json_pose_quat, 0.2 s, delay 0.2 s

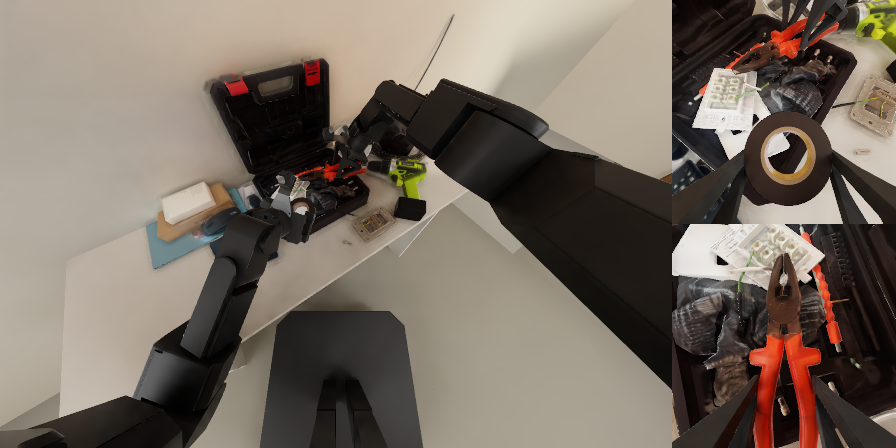R 657 20 75, -15 53 -84, 97 25 -1, 46. L 471 116 106, 69 -29 -67, -38 -92 0, 71. Base. Camera 216 25 502, 50 0 -87, 0 -100 0
{"right": {"position": [0.657, 0.020, 0.075], "rotation": [0.229, -0.586, -0.758, -0.173], "gripper": 0.046}, "left": {"position": [0.471, 0.116, 0.106], "rotation": [0.081, 0.896, -0.176, 0.400], "gripper": 0.071}, "base": [0.000, 0.000, 0.000]}

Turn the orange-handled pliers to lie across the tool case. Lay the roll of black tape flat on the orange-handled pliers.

{"right": {"position": [0.658, 0.017, 0.067], "rotation": [0.228, -0.588, -0.757, -0.172], "gripper": 0.002}, "left": {"rotation": [0.081, 0.896, -0.176, 0.399], "gripper": 0.030}}
